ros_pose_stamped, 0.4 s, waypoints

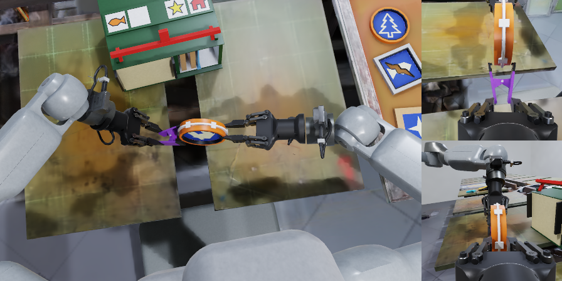R 375 -76 134, 20 95 -25, 97 -22 -9, 27. L 404 80 67, -22 -63 -74, -97 21 10, 30. Camera 112 5 1153, 24 -4 -97, -18 -98 0
right_pose: {position: {x: 0.3747, y: -0.0762, z: 0.1336}, orientation: {x: -0.634, y: -0.471, z: -0.458, w: 0.408}}
right_gripper: {position: 0.0270}
left_pose: {position: {x: 0.4041, y: 0.0795, z: 0.0671}, orientation: {x: 0.599, y: -0.716, z: 0.186, w: 0.307}}
left_gripper: {position: 0.0297}

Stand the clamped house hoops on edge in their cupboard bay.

right_pose: {position: {x: 0.3748, y: -0.0760, z: 0.1337}, orientation: {x: -0.633, y: -0.471, z: -0.459, w: 0.407}}
right_gripper: {position: 0.0000}
left_pose: {position: {x: 0.4027, y: 0.0708, z: 0.0720}, orientation: {x: 0.595, y: -0.720, z: 0.188, w: 0.302}}
left_gripper: {position: 0.0000}
